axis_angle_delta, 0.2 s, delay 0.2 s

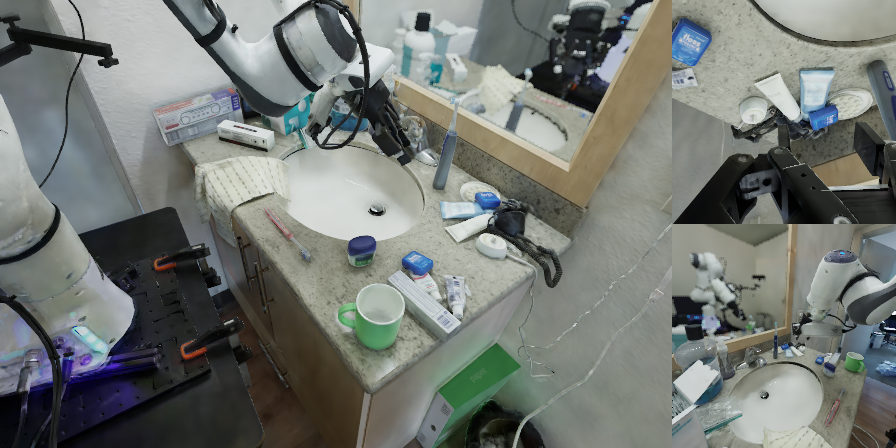R 614 -36 178, 49 -34 -80, 59 81 2, 52. Camera 177 -518 597, 37 62 -70, 87 -50 1

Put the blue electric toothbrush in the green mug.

position: 10.3 8.0 0.3; rotation: -0.65 -0.74 0.14 10.7; gripper: 5.8
